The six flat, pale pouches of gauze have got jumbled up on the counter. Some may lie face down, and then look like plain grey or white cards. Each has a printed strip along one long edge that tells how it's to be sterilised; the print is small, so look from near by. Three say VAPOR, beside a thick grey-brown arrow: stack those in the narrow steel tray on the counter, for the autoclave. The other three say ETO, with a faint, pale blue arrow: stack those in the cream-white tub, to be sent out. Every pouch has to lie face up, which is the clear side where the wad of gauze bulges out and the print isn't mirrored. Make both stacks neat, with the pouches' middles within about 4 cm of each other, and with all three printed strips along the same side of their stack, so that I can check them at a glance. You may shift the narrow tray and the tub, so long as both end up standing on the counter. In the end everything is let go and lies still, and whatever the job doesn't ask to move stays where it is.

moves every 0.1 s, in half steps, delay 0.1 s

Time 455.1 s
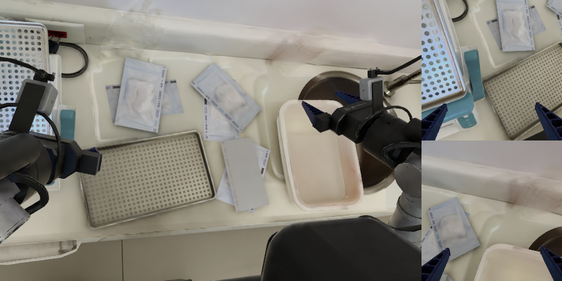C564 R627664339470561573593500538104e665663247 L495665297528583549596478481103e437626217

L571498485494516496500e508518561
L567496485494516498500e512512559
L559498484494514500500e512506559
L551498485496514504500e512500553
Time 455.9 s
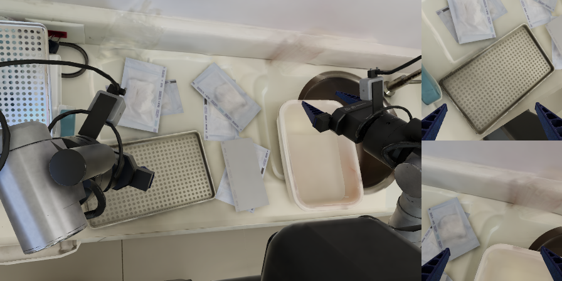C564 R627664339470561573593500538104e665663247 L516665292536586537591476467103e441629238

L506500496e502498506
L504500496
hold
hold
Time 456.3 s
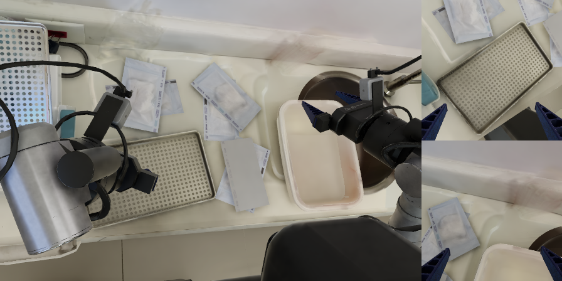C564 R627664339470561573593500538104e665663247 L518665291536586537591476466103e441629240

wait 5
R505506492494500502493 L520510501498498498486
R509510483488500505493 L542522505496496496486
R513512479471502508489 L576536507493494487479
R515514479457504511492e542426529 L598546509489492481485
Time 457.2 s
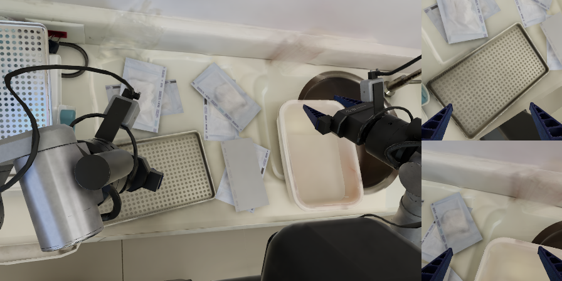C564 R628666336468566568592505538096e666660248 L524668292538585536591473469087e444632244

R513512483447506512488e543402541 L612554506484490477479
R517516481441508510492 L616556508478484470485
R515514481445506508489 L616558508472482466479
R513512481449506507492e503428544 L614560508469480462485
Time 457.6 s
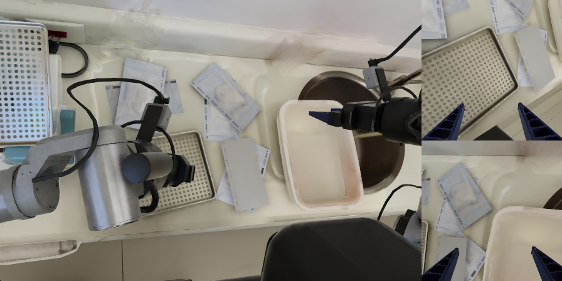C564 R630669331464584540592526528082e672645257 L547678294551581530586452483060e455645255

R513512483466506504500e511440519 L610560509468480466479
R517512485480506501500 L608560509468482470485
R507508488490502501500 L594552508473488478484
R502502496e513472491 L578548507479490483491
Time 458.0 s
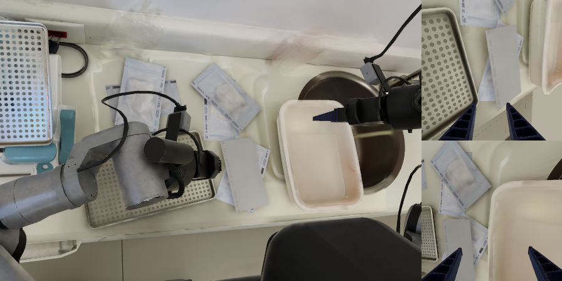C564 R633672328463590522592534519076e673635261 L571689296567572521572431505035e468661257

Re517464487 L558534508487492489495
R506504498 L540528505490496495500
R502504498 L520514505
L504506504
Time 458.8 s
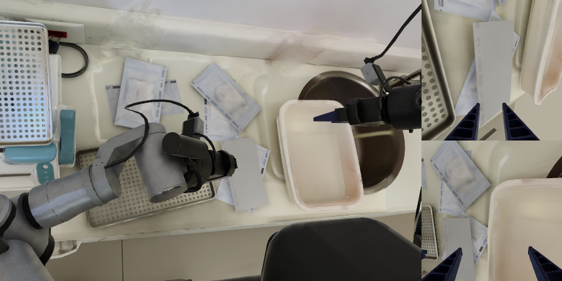C564 R633672328462590522592534518076e674631260 L582696297571568517567427515028e477668257

hold
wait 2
L504520498502500500493
L510538497502500502493
L515546493500500502494
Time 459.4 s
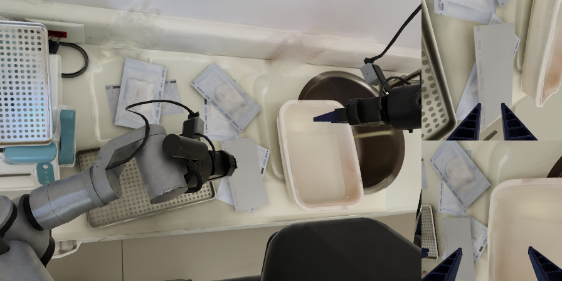C564 R633672328462590522592534518076e674631260 L583698297571568518567427514024e478669257

L518542497
L514534499
L512526501
L512516503
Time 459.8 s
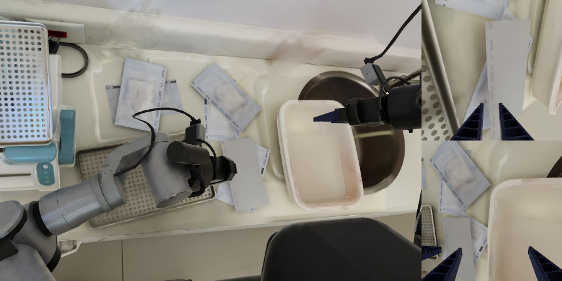C564 R633672328462590522592534518076e674631260 L586705297570569518567427513020e481671255

L514512501
L520508503
L524504506
L514502503
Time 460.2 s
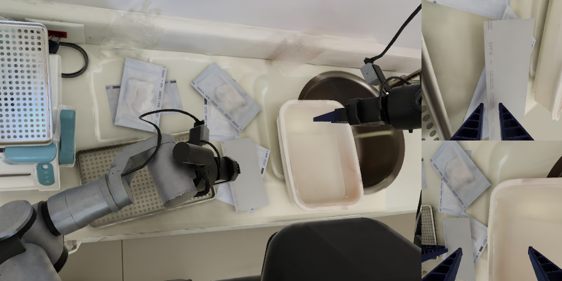C564 R633672328462590522592534518076e674631260 L590708298570569518567427514020e484672255

hold
L500500500500498502480
L500500502500498502480
L500500498500500500489
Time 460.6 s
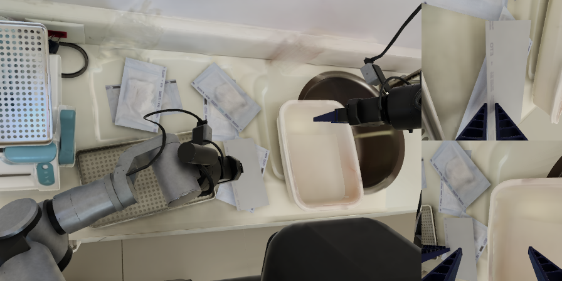C564 R633672328462590522592534518076e674631260 L591708298570569519568428514011e485672256

L498502498498500500490
L498502498498500502490
L496504502500500502491
L498504502
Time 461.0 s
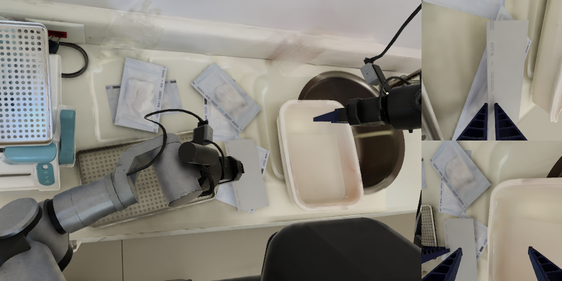C564 R633672328462590522592534518076e674631260 L591707298570569518568428514010e485672256

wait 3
L500476502
L502452502
Re509474493 L508430503
Re511466489 L510426503500500498493
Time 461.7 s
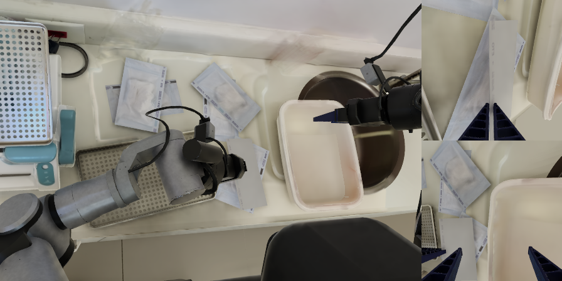C564 R633672328462590522592534519076e675631259 L591702298569570518569429515006e486671259

R504502498 L512428501492492493495
L512434501487484491500
L508434501469468486500
Re507470492 L506432502455456479500
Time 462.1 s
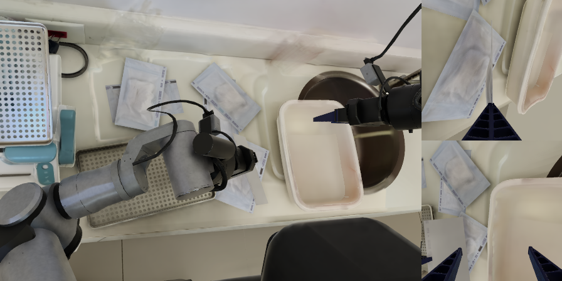C564 R633672328463590522592534518076e676628258 L592690299569570519564429530001e488668262

Re509468493 L500436506446446474500
L494438506440442474499
R476488502 L487440509438442474499
R458476503498498502500 L485442511438442472499e500504496
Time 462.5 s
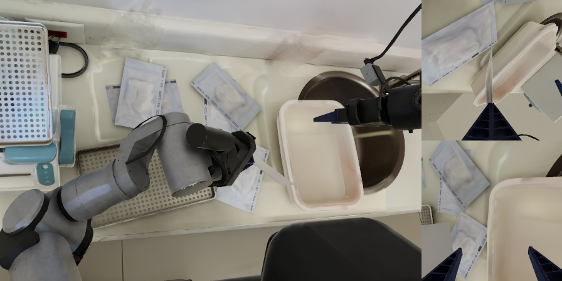C564 R632671327463590522592534518076e676625258 L590679300572566519529445578001e491670261

R442466504494496506500 L477448514436442472499e490502495
R433460506491496507500e475476540 L469452516436442474499
R427458505489492511500e471472544 L463458520434444473499
R431458505487492513500 L463460518436446472499
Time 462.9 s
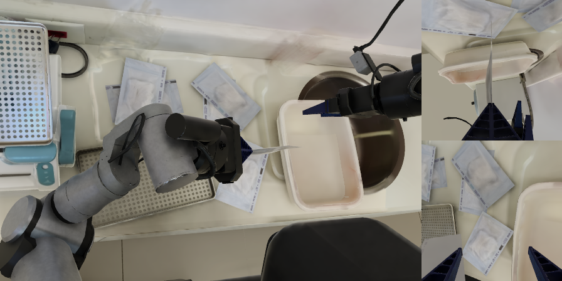C564 R619664328458589516590539520076e671624266 L584670304576562520481490598001e491672259

R429458505483492517500 L458468521434444471499e476500492
R429456505481490521500 L459470519432446471499e468496494
R431458505480490523500e451474547 L452478525434446473499
R431458507481490521500e449468543 L454482523432448471499
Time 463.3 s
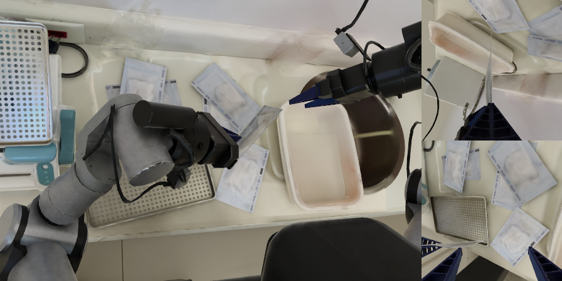C564 R604656328446584500582552522076e661622278 L575665308579558522447544572001e488672258

R433462509483494517500 L454482521430450469499e477500490
R429464507485494517500 L452482523430450471499e470494494
R429472507489496513500 L450486527438454476499
R429478505491498509500e460476521 L452484523445462476499
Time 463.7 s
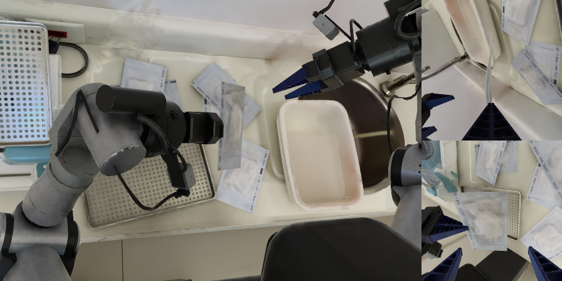C564 R589649328437576485574564521076e649618286 L565662312581554523443580516001e485673256

R448496502493500508500e481480509 L456486521463474483499
R468514504 L461486519479486491499
R488514505 L479488513490494495499
R498504504 L496492506
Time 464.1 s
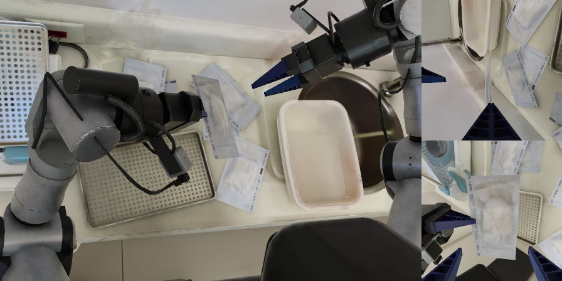C564 R578648327435573481571568520076e644617289 L557661316582552523450586486001e483672256

R506500506 L502494500
R506500506 L502494500
R505500508 L502494500
R505500508 L502494500
R504500506 L502494500
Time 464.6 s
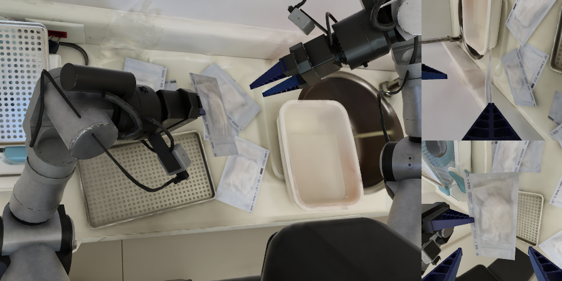C564 R578649328435573481571568519076e644617289 L556661316582552524451586485001e483672256

R502498502 L502496498
hold
hold
hold
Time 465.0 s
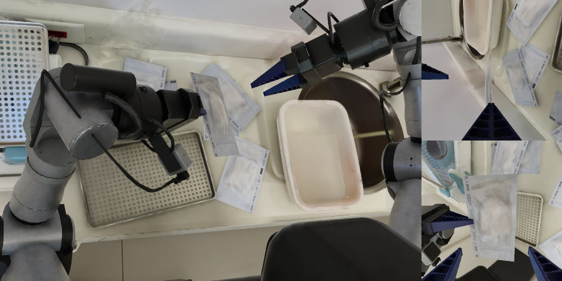C564 R578649328434573482571568519076e645617289 L556660316583551524451586486001e483671256

hold
R484512497500498498500
R470524492500498494500
R459536487505496484500
R455542487507496478500
R453540485507496478500
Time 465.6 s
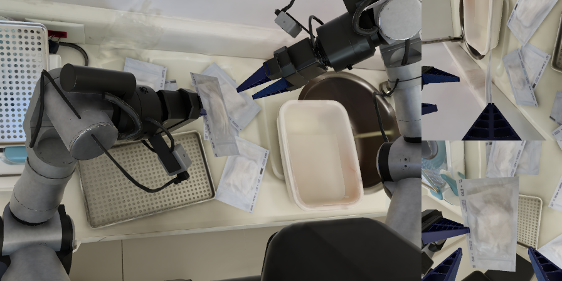C564 R572654327440578483575562520076e642618290 L557660316583551524451586486001e483672256

R457540485507496478500e473482510
R465534488505496486500e480484507
R473530490503496492500
R480524495
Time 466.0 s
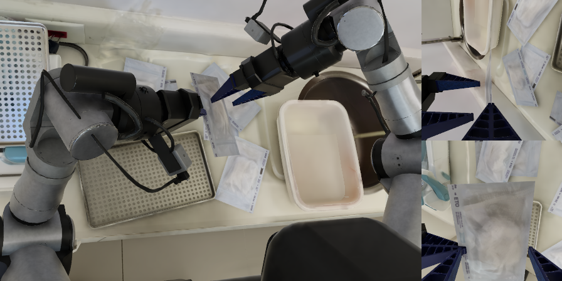C564 R564662324450585485582552524076e638616291 L557660316583551524451586486001e483672256

R484518495
R494510498500500500460
R500506498500500500460
R498504500500500500460
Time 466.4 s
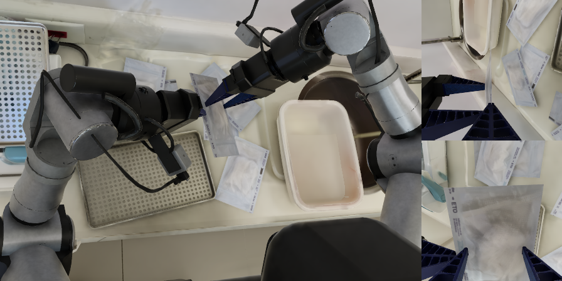C564 R562664324451586485582551525058e637617292 L556660316583551524451586485001e483672256

R498504498500500500460
R500504498498500500460
R500504500498500500460
R498502500
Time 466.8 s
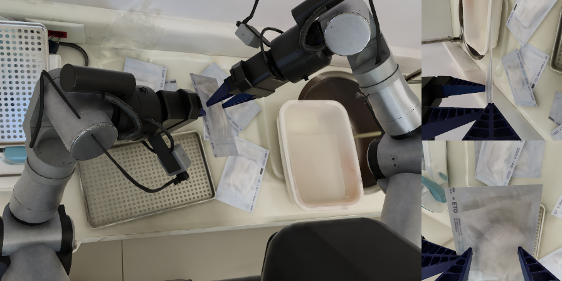C564 R561664324451586485582552525053e637617292 L556660316582551524451586485001e483672256

R500502498
R500502498
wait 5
L500498502500500500527
L500498502500500500527
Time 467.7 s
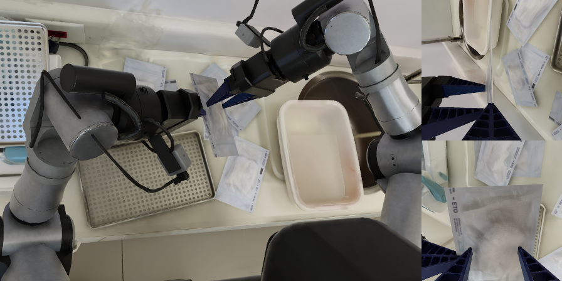C564 R562664324450586485582552524053e637617292 L557660316583551524451586486005e483672256

L498504500500500500518
L496508498
L496506498
L498504500
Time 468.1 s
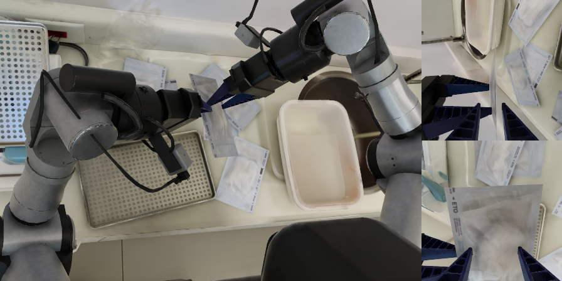C564 R561665324451586485582552524053e637617292 L557660316583550524452586486027e483672256

hold
R526506500 L476490494
R554512498 L455480487
R594516496502502494490 L415472482
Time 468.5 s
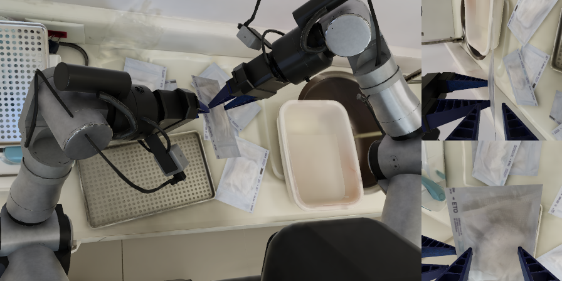C564 R565666323451586485582551524053e640618291 L554658315583551523451586486027e481671255

R619520494503502490490 L389472476
R635522495503504482490 L371480479e403468453
R637524493504508476490 L367490479e396462439
R639526493506510468490 L361500479
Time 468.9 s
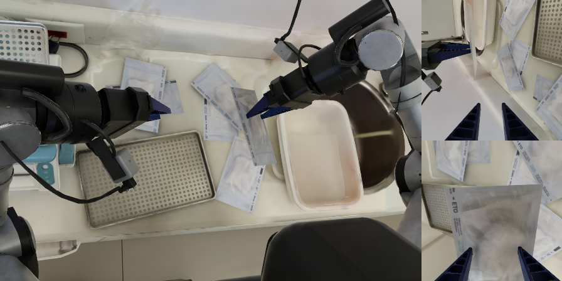C564 R590670323459591488588542523053e653617284 L531653310583550523451586487027e467666249

R641528492507512462490 L363500479
R639526491509512462490 L363500479e432456437
R641526492509510462490 L365498479e428446435
R635540491506508470490 L379502482
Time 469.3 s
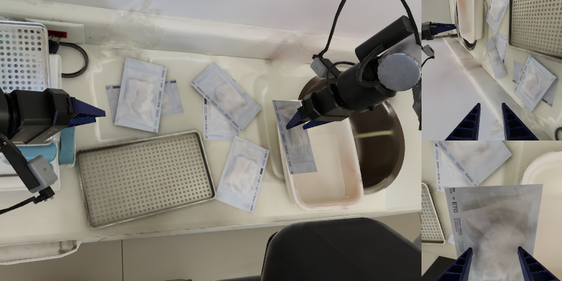C564 R619676322484599496597516517053e664613275 L504653305583550523451586488027e453659238

R629552491505506478490 L399502483
R607580493503506486490 L427500487e468458468
R583598494501504492490 L446498492e468454466
R551600493 L470504496
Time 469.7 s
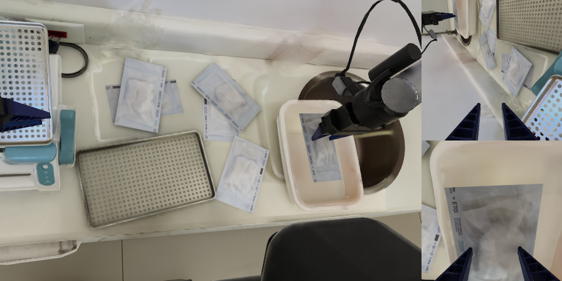C564 R643689321498600500599502514053e670613267 L485653301583550524451586487027e445651231

R528588496 L492504499
R508568499
R504550498 Le484470477
R502524500502500500516 Le484470477
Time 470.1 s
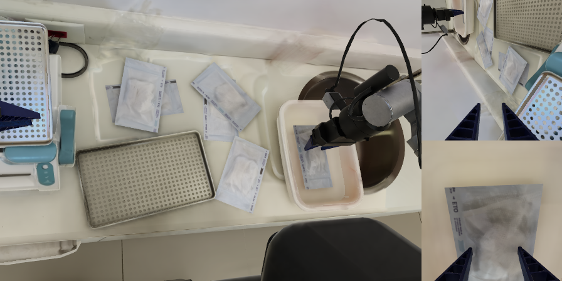C564 R648706320499600500599501513053e671618266 L483653301583550524452587487027e443648229

R502508500500500500516 L496506498
R502498502500500500513
L500496502
hold
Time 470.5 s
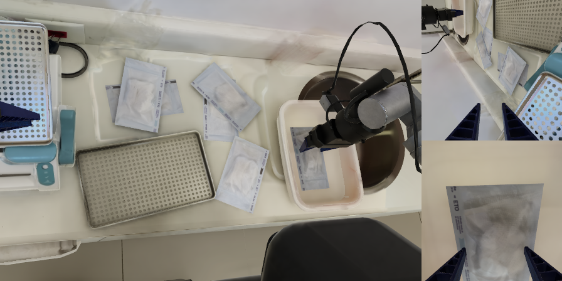C564 R648708320499600500599501513067e671619267 L483653301583551524451586486027e442645227

hold
hold
hold
hold
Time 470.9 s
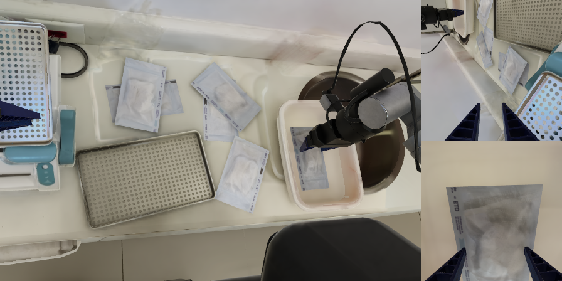C564 R648708320499600500599501513067e671619266 L483653301583551524451586486027e441645226

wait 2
R498474500
R496450502
R469422520502496500500
R442408530502492500500
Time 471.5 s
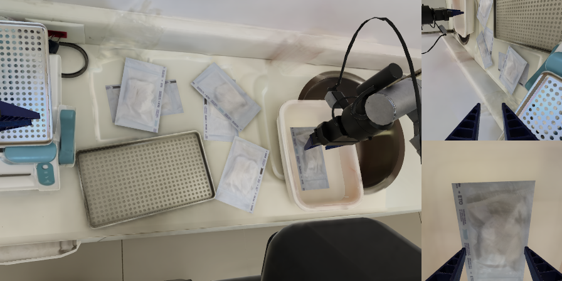C564 R648701320500600499599500513067e670617267 L483653301583551524451586486027e441644226

R406424550502482500506
R390448559502476500506
R378470562502466500506
R381480564502460498500
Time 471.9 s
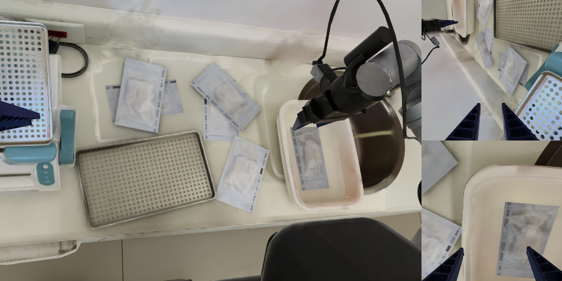C564 R629687330500600500596500527073e659616279 L483653301583551524451586486027e441644226

R380486562500456498500
R380486562500452500500
R382494560500456500505
R386500560500462498505
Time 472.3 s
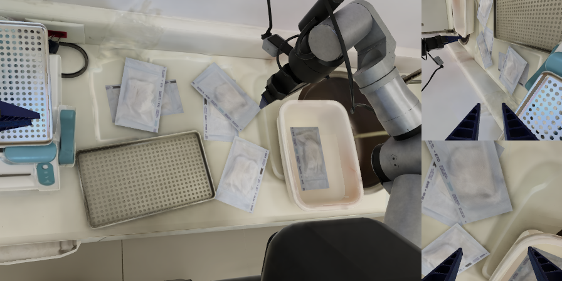C564 R603685342500600500581500559076e635617292 L483653301583551524451586486027e441644226

R408522550500472498500
R429542539500480498500
R466550522500488498500
R487546507500494498500
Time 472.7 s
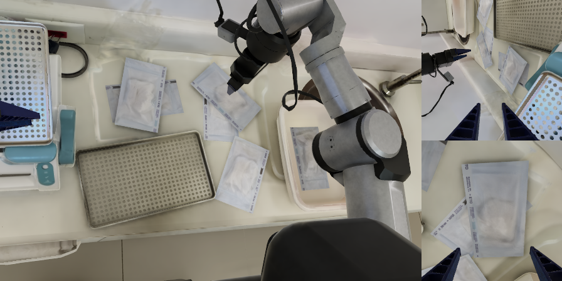C564 R585690351501600500566500575080e606618295 L483653301583551524451586486027e441644226

R506528504
R502512500e504504500
Re516498503
Re520500503
